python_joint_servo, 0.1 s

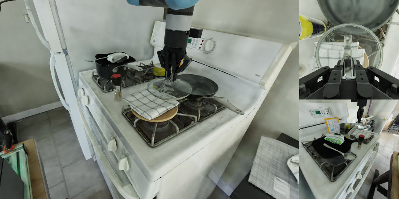R joints -194 -72 98 -116 -90 -25, 596 -6 157, -1 0 -100, 20 -98 0, 15. Camera 245 -358 373, 50 67 -55, 82 -57 4
arm.servo_j([-3.378, -1.248, 1.717, -2.025, -1.573, -0.442])
arm.gripper.move(0.015)

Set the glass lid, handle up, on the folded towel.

arm.servo_j([-3.387, -1.351, 1.926, -2.144, -1.573, -0.450])
arm.gripper.move(0.000)
